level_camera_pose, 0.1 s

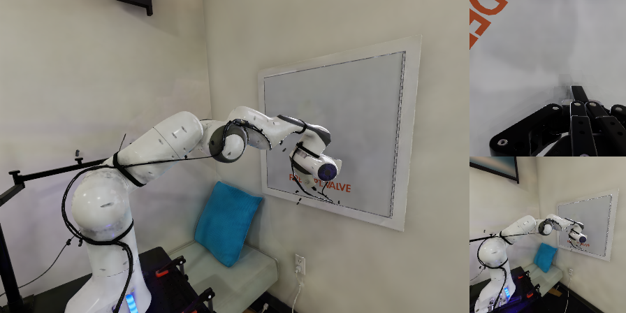R 379 251 1123, 17 5 98, -53 -84 14, 0. Camera 519, -1 20 98, 100 6 0
R595563531517505598447416514000

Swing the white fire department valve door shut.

R584551520516507598447417514040
